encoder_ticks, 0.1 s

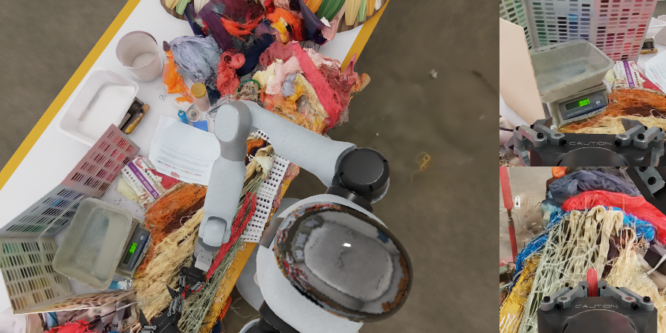R joints -169 -88 83 92 57 1 11, 234 317 76, -2 85 -52, 97 14 19, 12. L joints 134 -52 -71 -135 -46 16 10, 297 329 203, 78 -22 -58, -26 -96 2, 101. Camera 134 46 1265, 12 -19 -97, -85 -53 0
124,1050,2997,3100,2692,2061,2179,12,3572,1457,1243,510,1519,2235,2167,101

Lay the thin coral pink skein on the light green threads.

126,1046,2990,3096,2699,2069,2182,0,3572,1457,1243,510,1519,2235,2167,101
